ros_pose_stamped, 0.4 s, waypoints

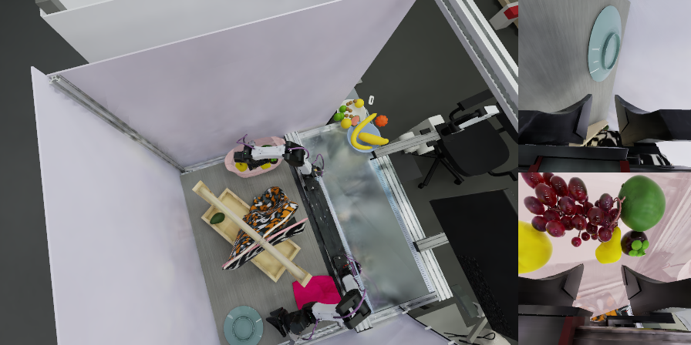R 269 -451 80, -29 -18 -94, -95 -6 31, 79. L 477 378 83, 85 15 -50, 49 8 87, 45. Camera 389 -95 1432, -7 -22 -97, -95 30 0
right_pose: {position: {x: 0.2686, y: -0.4511, z: 0.0796}, orientation: {x: 0.725, y: -0.666, z: -0.047, w: 0.170}}
right_gripper: {position: 0.0794}
left_pose: {position: {x: 0.4773, y: 0.3776, z: 0.0835}, orientation: {x: 0.557, y: 0.662, z: 0.385, w: 0.321}}
left_gripper: {position: 0.0449}

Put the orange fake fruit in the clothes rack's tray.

right_pose: {position: {x: 0.2602, y: -0.4497, z: 0.0891}, orientation: {x: 0.699, y: -0.685, z: -0.057, w: 0.194}}
right_gripper: {position: 0.0787}
left_pose: {position: {x: 0.4773, y: 0.3776, z: 0.0835}, orientation: {x: 0.557, y: 0.662, z: 0.385, w: 0.320}}
left_gripper: {position: 0.0461}
